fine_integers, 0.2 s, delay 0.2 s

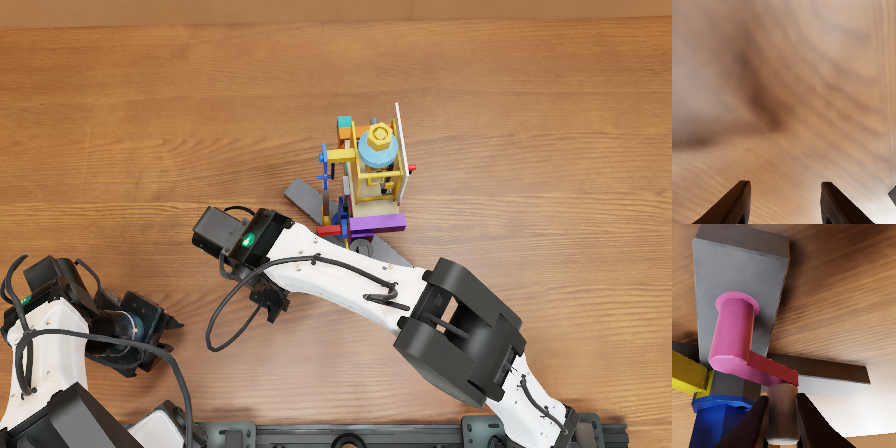R 294 78 72, 44 -21 -87, 45 89 0, 14. L 159 278 51, 11 -40 -91, 87 -41 28, 36. Camera 21 36 913, 34 -1 -94, -2 -100 0
29361,7766,7185,6092,25719,-1533,1400,15878,27844,5118,23380,14080,-1644,3619

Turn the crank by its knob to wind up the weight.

29298,7775,7211,6074,25696,-1584,2487,15874,27839,5118,23385,14071,-1646,3618
